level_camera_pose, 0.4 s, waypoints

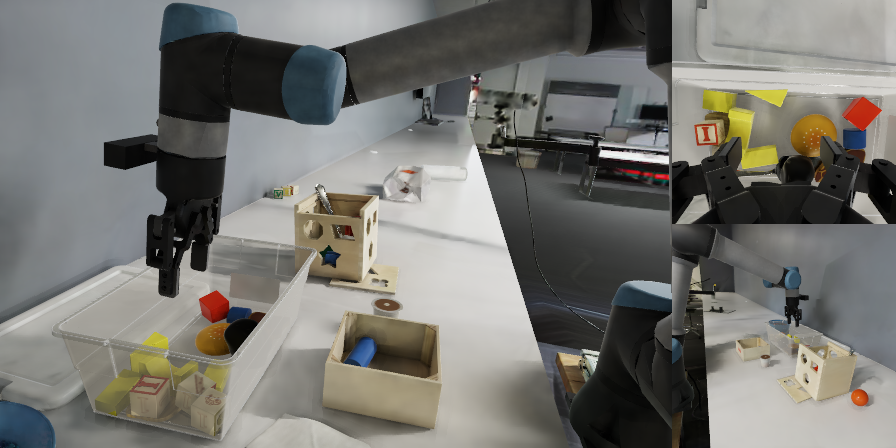R -171 232 508, -9 100 3, 16 -1 99, 70. Camera 361, 2 29 96, 100 -7 0
R457558377491600503516499599070

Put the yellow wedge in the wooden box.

R451554373487599503522500598070
